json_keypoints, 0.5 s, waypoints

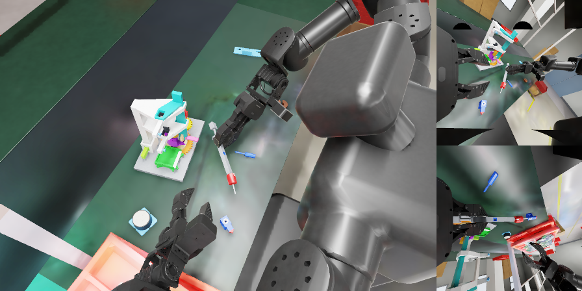R 332 -126 80, 27 75 -60, 45 45 77, 16. L 281 98 163, 25 -81 -52, -83 10 -55, 49. Camera 101 321 886, 25 -46 -85, -88 -47 0
{"right": {"points": [299.1, -216.7, 151.9, 323.9, -134.5, 66.1, 340.0, -118.2, 94.0]}, "left": {"points": [250.8, 195.5, 225.8, 252.6, 101.2, 144.1, 309.4, 94.5, 181.8]}}

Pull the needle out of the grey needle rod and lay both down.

{"right": {"points": [295.8, -208.3, 147.0, 325.1, -120.3, 70.2, 333.7, -111.6, 86.0]}, "left": {"points": [259.1, 188.5, 212.2, 255.1, 95.6, 129.1, 299.5, 76.2, 176.2]}}
